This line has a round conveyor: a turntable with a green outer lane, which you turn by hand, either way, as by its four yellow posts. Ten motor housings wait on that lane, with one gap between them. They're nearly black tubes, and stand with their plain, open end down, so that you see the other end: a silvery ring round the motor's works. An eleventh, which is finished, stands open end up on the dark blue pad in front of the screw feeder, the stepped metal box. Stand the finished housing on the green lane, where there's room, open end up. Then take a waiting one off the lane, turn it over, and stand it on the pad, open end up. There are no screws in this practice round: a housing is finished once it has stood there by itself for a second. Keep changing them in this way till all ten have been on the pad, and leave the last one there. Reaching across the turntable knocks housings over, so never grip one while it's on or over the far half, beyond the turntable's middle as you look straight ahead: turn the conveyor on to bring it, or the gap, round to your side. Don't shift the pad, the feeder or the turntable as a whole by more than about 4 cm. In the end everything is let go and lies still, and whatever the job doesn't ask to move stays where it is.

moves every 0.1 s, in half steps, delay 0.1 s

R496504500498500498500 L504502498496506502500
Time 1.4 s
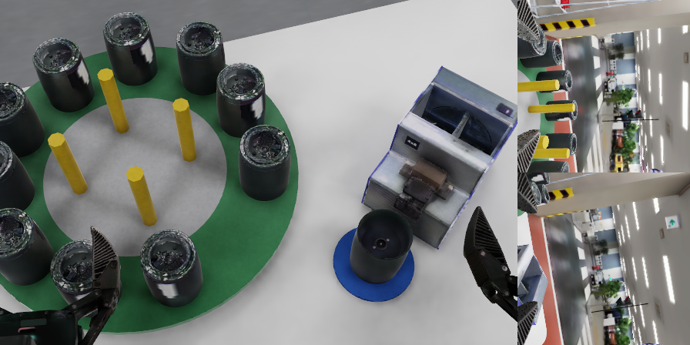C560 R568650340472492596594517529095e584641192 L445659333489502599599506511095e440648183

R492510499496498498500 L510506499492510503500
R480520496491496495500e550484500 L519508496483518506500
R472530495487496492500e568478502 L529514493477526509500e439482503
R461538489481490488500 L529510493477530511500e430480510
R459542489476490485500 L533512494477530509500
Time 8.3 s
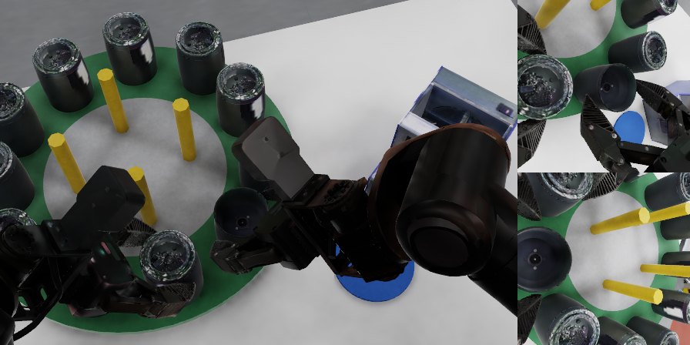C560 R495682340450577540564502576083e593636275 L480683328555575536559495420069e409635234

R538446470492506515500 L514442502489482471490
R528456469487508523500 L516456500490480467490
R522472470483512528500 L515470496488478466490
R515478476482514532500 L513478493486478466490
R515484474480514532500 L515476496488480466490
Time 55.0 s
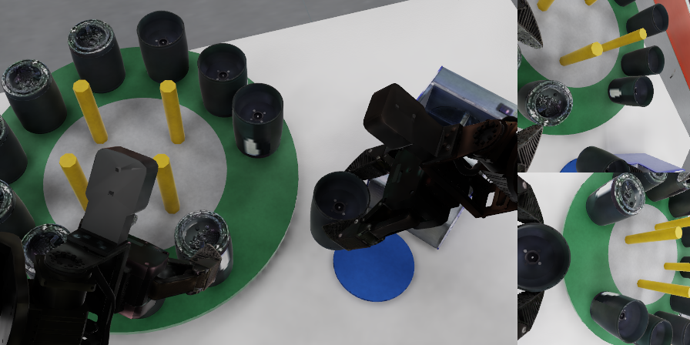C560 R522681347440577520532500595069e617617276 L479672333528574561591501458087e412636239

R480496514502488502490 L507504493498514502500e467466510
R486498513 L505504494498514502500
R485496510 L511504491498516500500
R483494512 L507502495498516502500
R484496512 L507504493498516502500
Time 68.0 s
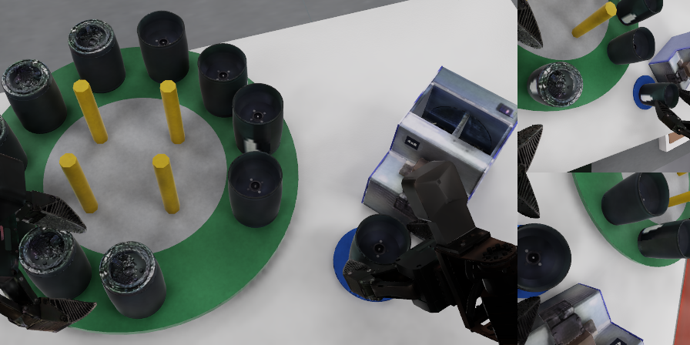C560 R538692338466577555585500553087e620631251 L458673321562577516524500403087e391614231

hold
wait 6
R500500498500500500460 L510512503500502500500
R500500498500500500460 L519524508500506498500
R498500500500500500464 L537542508498508498500
R500500498500500500478 L543552511498506500500
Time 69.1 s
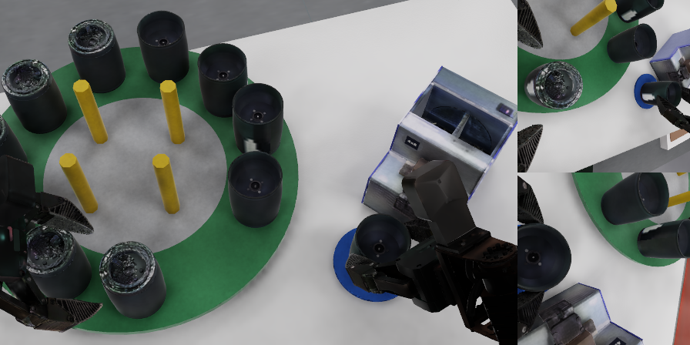C560 R538692338466577555585500553069e620630252 L461678322562577514522500402087e393617233

R500500498500500500478 L534536506
R498484500500498500478 L524524505
R498468498 L519522508
R490444503502486500490 L520518504
R483432506504476500490 L510508501
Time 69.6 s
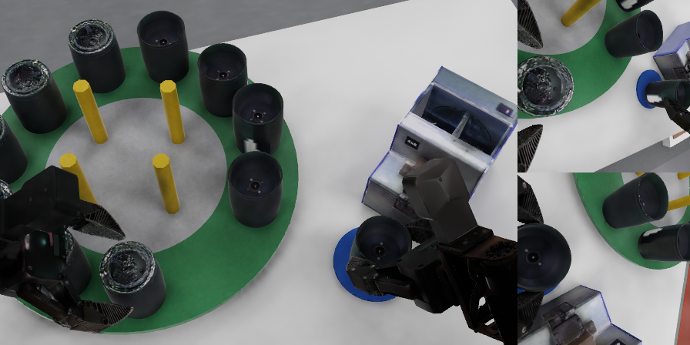C560 R537688336464578551582501557069e620630253 L468686324563577512520500402087e397621237

R467446508504482500490
R451468506504490500490
R430486498
R426492500
R436494499
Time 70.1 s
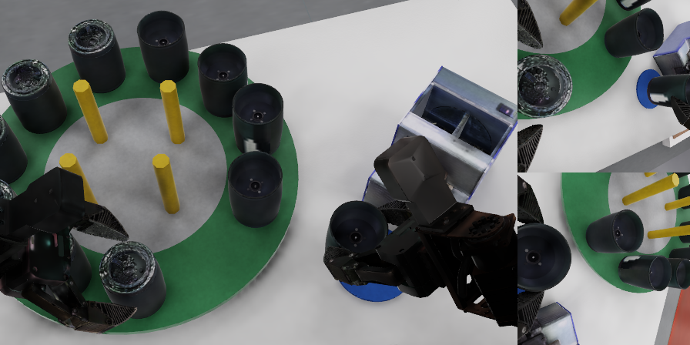C560 R525681337459577549577499564069e614631261 L468686324563577512520500402087e398621237

R438496499
R434496500
R420496497
R442494499
R444496500
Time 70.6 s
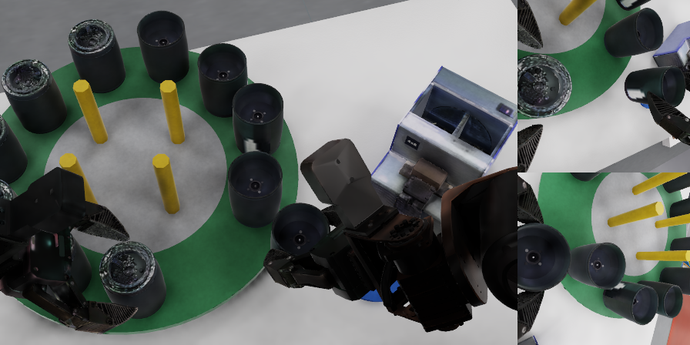C560 R509680336459577549576500564069e600639266 L468686324563577513520500402087e398621237

R436498501e453508527
R420496495e444506530
R452496499
R452498499
R439502501
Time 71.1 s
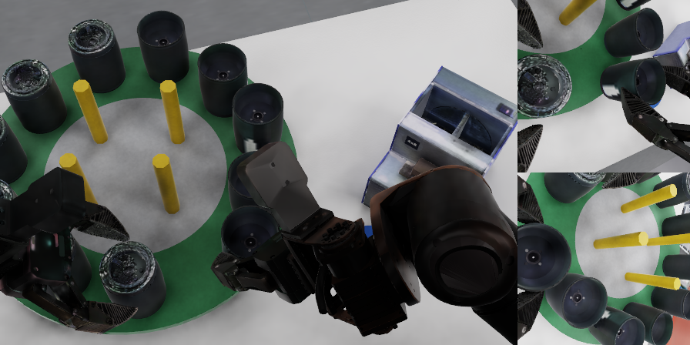C560 R496681336460577550577499564069e589641271 L468686324563577513520500402087e398621237

R448500496
R466508500
R469518507
R470518499e487498509
R484514498e499496508
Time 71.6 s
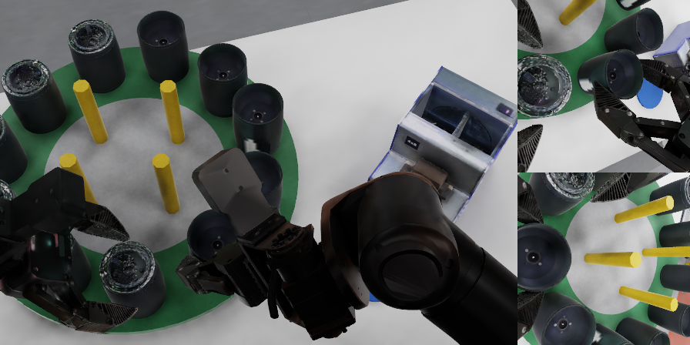C560 R485684334459577549577500564069e582642272 L468686324563577513520500402087e398621237

R498508504 L500500500500502500463
R500502504 L500500500500502500463
R500498504500502500515 L498500500500500500464
R500498504500502500515 L498500500500500500478
R507486495500500500513 L500490496500500500478
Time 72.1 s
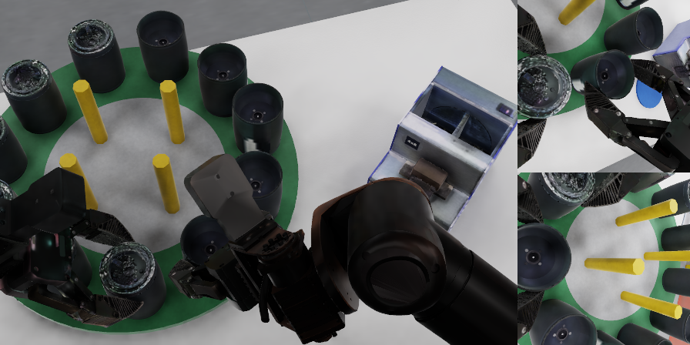C560 R484685335459577549577500564076e582642272 L468686324563577512519500402069e397621237

R514474485500500500506 L501478492500500500478
R525454475500502504500 L506456483498498496490
R534444464 L508440479497494492490
R534450470497502508500e540496486 L515438476492486483490
R527462477494504513500e544496485 L521444472487480476490
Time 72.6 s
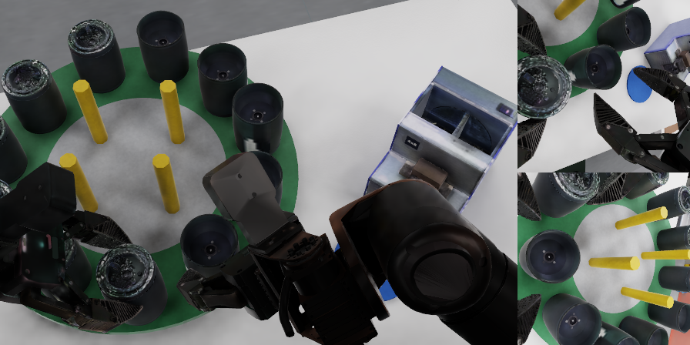C560 R490675328456576548577504564083e587642270 L470676319567573512524494403069e395619234

R524478487494506515500 L523462478483478474490
R517484488492506519500 L523474489483476474490
R517488488489506523505 L522480499483476472490
R519488490487508527505 L524480501483476472490
R519488488484510530511 L519482506483476472490
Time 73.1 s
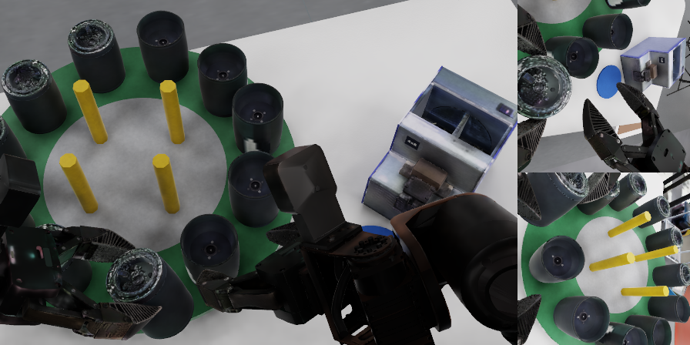C560 R494670325444570544577524559085e597642262 L477669316580557517540471413069e395622228

R519486490484512532509 L519480506483476472490e520534480
R519488488482512534507 L519480506481476472490e523538478
R519488488482510534500 L521480506481476472490
R521490488482510534500 L519482508483476472490
R519490490482512534500 L517480506483476472490
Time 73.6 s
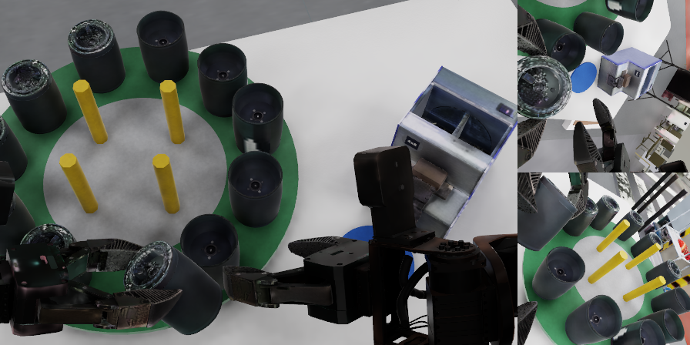C560 R497665322427556540569556546094e606642247 L483665317588540527546447429069e400630223

R519490488482512534500 L518482504481476472490
R519488488482512534500 L517480506481476472490
R519490490480512534500 L517482506481476472490
R519490490480510534500 L515482506483476472490
R521490492482512534500 L515482506481476470490
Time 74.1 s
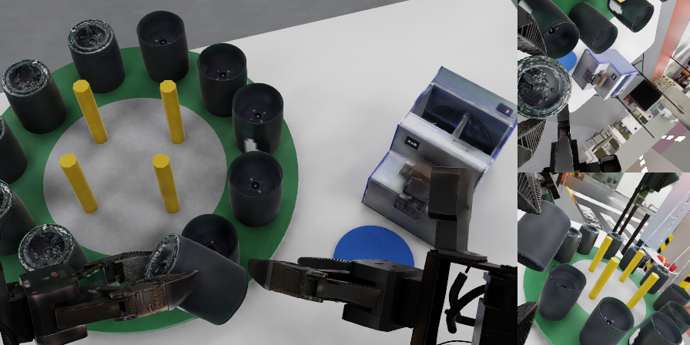C560 R501660319416537539549582530094e609642232 L488661318588524541543425450069e408638215

R521490492482512534500 L515480506481474470490
R519492490480510534500 L515482508483474472490
R521492494480512534500 L515482506483476472490
R521492494482512532500 L515482506481476470490
R519492492482510530500 L513480506481476470490
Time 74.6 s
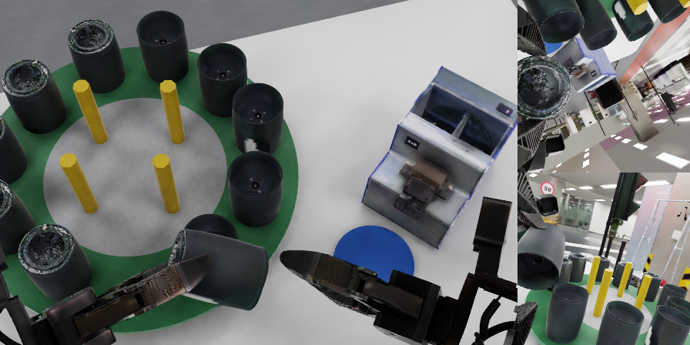C560 R505655317411515543523597513094e608642221 L492657320582511557531409473069e419646205

R519492492485508524500 L514482504483476472490
R521492492487508523500 L514482504483476472490
R521492492490506519500 L514482504481476470490
R519494492490504515500 L514482504483476470490
R515492494493504511500 L512484503485480474490
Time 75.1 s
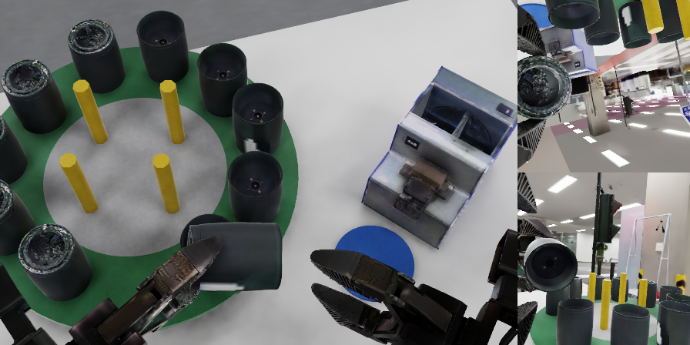C560 R509652315412502547504600503094e606641214 L495653322569502572511401493069e432650195

R513496493495504507500 L510486501487482476490
R508498497 L506490499494490485490
R504498498 L506494497497496494490e487494490
L500494500e476494499
L504494498
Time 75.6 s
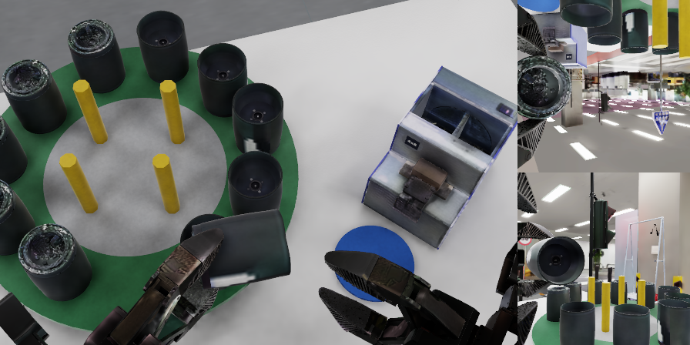C560 R511651315413500548500600500094e606641212 L496652322563501578501400501069e439651189

L502494500
L502494500
L498496502
L498496502
hold
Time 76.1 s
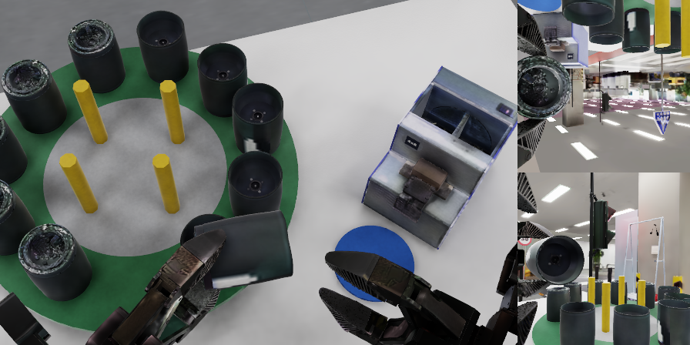C560 R511651315413500548500600500094e606641212 L497652322563500578500400500069e438650189

hold
hold
R487500509
R474502517
R452500529
R440502535
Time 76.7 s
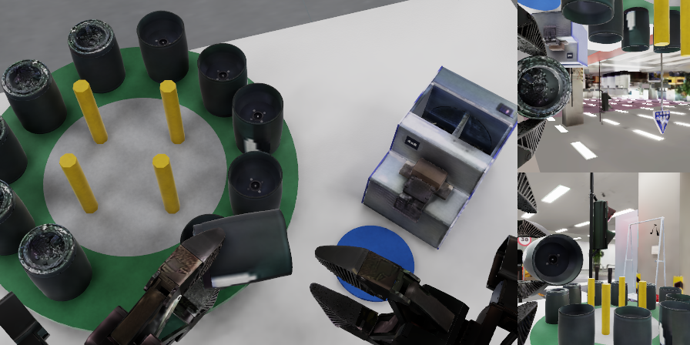C560 R506651317413501549501600500094e603643214 L497652322563500578500400500069e437650190

R457498523 Le482496502
R472498517500498502478 Le480494502
R474504517500500500478
R478502514500500500460
R489502505500500500464
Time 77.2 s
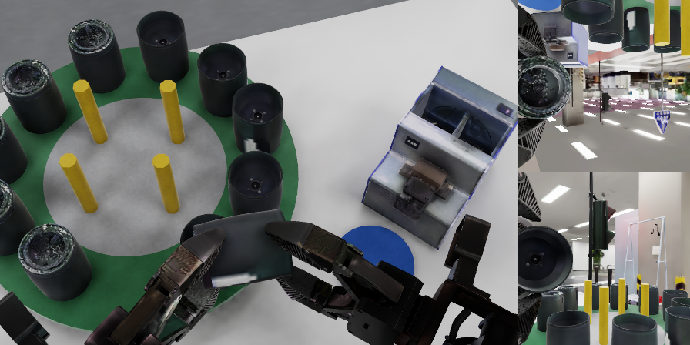C560 R498651322412500548500600500070e598647220 L497651322563500578500400500069e435650190

R500500504500500500476e511496507 L500502500500500500505
R500500502500500500478e513496508
R500500502500500500478 L498500496500500500519
R500500502500500500478 L493500491500500500518
R504500504503500494490 L479502473500500500515
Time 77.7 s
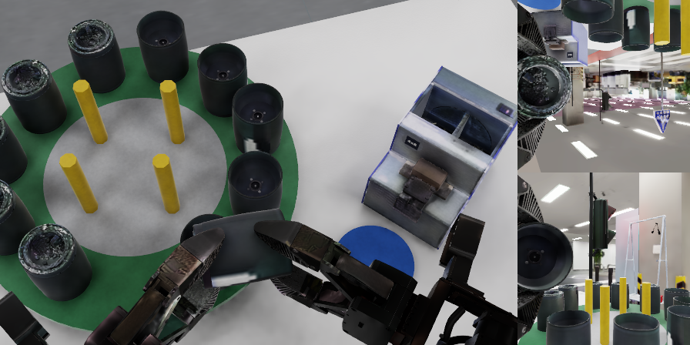C560 R498652322412500548500600499069e600647221 L497650321563499578499400499080e433649189

R507500505505498489490 L462508459500500504507
R521498508511496477490 L455512467504506515500e448470478
R533500512516494470490 L456514481509510523500
R542498519518492466490 L460518512513512530500
R548500522516492464490 L468522535514514534500
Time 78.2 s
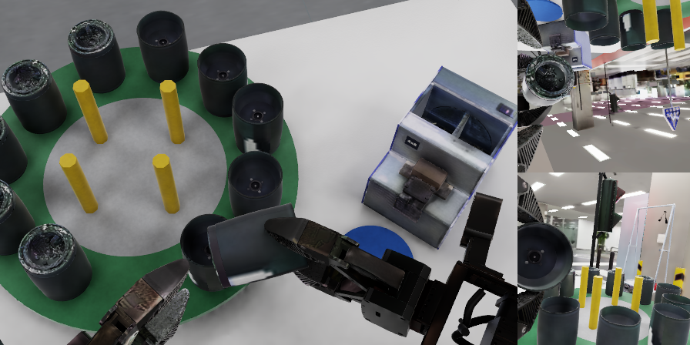C560 R504654324412516545521597508069e606644226 L488652315568503573512401493087e424644189

R552500524516492462490 L470520549516516536500
R550502522516492464490 L474518551516516534500
R550510522516492464490 L474518551516516534500
R552520522516492464490 L474520549516516534500
R552530522516492464490 L472518549516516536500
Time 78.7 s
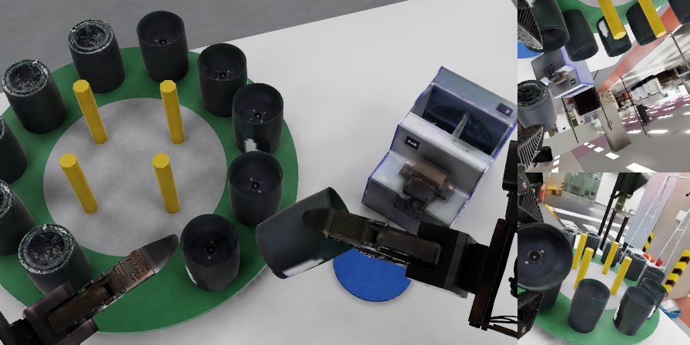C560 R517658330418539543551583523069e617636236 L482657327576515564539411475087e413641206

R554540524516492462490 L474518547516516536500
R550550522514492463490 L475516545516516534500
R544554519514492465490 L477516540516514532500
R523536509508494479490 L485510526510508521500
R521536508509494477490 L487510525510510521500
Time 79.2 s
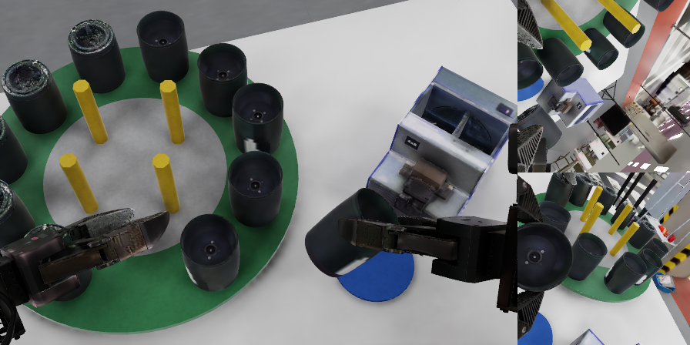C560 R529670335430556544571561535069e623630242 L477660336578528557556429458087e406636221

R529550511514494469490 L483518528513514530500
R529554511514492463490 L478514536516516534487
R521550506514492463490 L480512532516516534487
R515540508516490464490 L483512528516516534478
R512536503514490465490 L483512526516516534484
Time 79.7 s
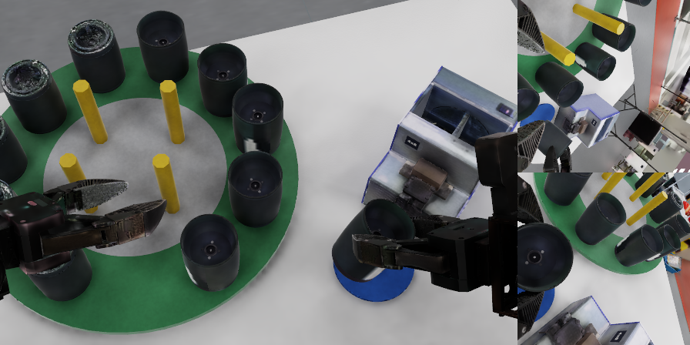C560 R536683338448570549584530546069e623629246 L474664343575542550566453441074e403631231

R502518500508494481490 L490508517510510521490
R500516500508494479490 L490506515510510521488
R504522502511494471490 L486512517511512527491
R496512500510494481490 L488504515510508519493
R494508499507494489490 L490504513510508519500
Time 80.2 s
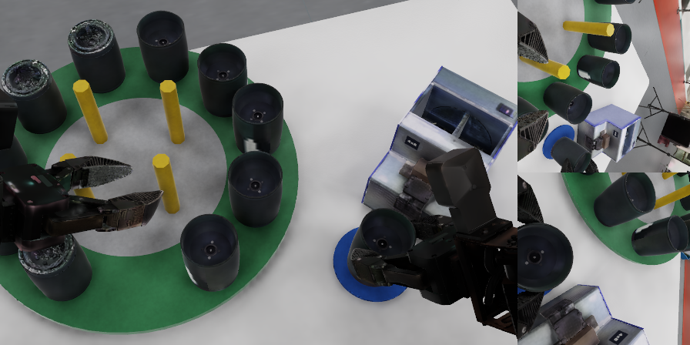C560 R538689338461576553585508551069e621629250 L471665347571552548567473431057e402626238

R500512500505496489490 L488512513511510523500
R500510500505498489490 L492504513512512521500
R498506500503498494490 L491506511510510521500
R496506500 L490506513510510521500
R498506502 L493506511510510519500
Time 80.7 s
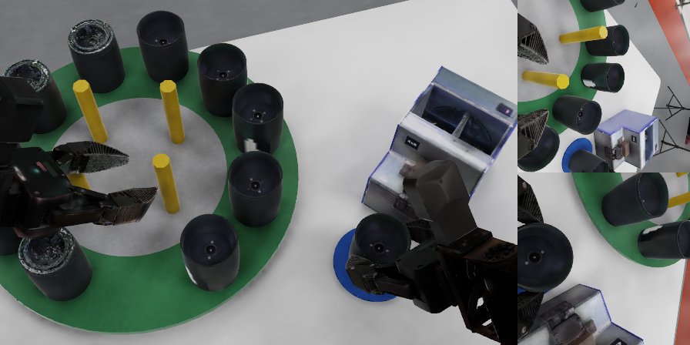C560 R538691338466577554585500553069e620630251 L469668349564561546563492423056e401623241

R500504500500500500504 L493504509506506515500
L493504505505504511500
R500500502500500500519 L496502504503502506500
R502500502500500500518 L496502500
R502500500500500500515 L496502502
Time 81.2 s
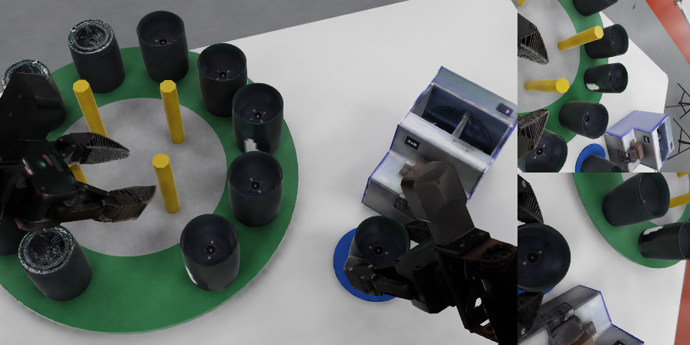C560 R537692338465576554585500553080e620631251 L469668350561564546560500420056e400621243

R502502498500500500507 L494502501
L496502502
L496502502
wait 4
L509510507
L519520514
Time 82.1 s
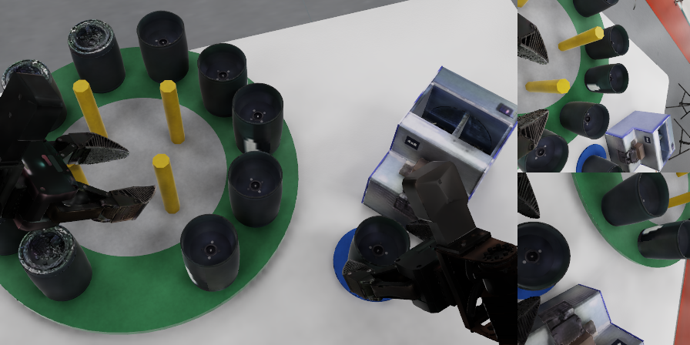C560 R538692338465576554585500553087e620630251 L468669351560565547561501421056e402622244

L536532522500502498487
L541540531500500498487
L535534524498500498473
L526524515498500500479
L511510509500500500470
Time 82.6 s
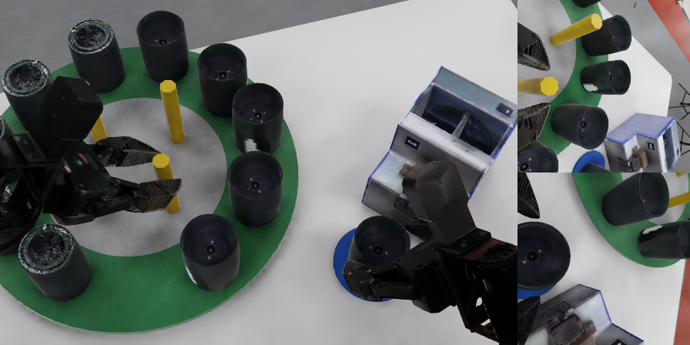C560 R538692338465576554585500553087e620630251 L476677357561565546561500421032e407625248

L508502503500500500478
L502498502500500500486
L502498504500498500490
L505498509500490500490
L507498513500484500490
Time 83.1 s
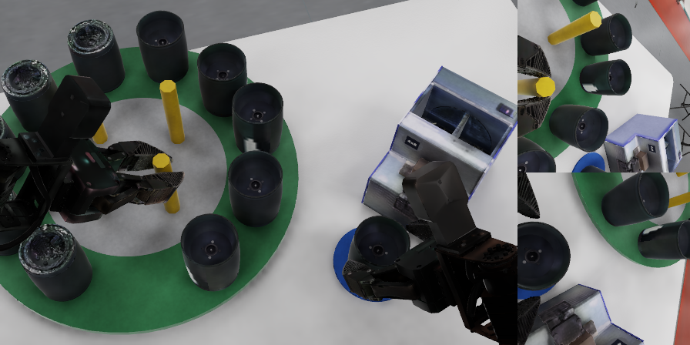C560 R538692338465576554585500553087e620630251 L477677358559565548563500422021e409627249

L508498519502476498490
L509498523502470498490
L509498527502464500490
L507498529500462500490
L505498531500460498490
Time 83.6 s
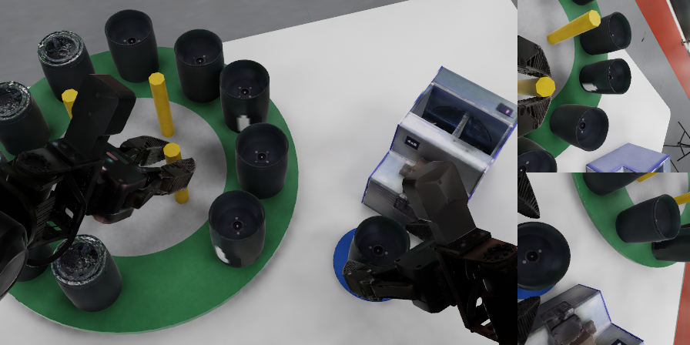C560 R538692338465576554585500553087e620630251 L479677363544565562581500442021e418633250

L502498532500458498490
L498498532500458498490
L496498534500458500490
L494498534500458498490
L490500531500458498490
